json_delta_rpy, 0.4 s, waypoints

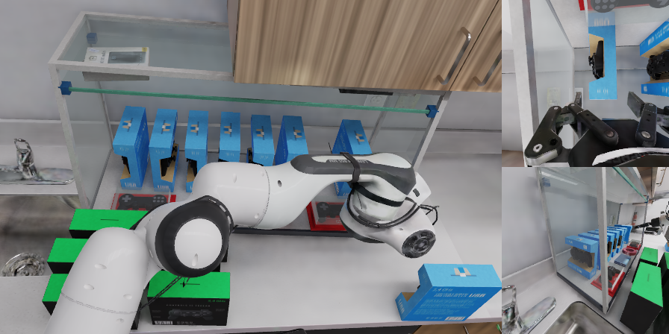R 571 -661 200, 93 -11 -36, 13 99 1, 74. Camera -122 -204 923, 69 -14 -71, -10 -99 10

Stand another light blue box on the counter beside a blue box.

{"arm": {"position": {"x": 49.1, "y": -4.1, "z": -12.9}, "rotation": {"roll": -0.9, "pitch": -0.7, "yaw": 3.7}}}
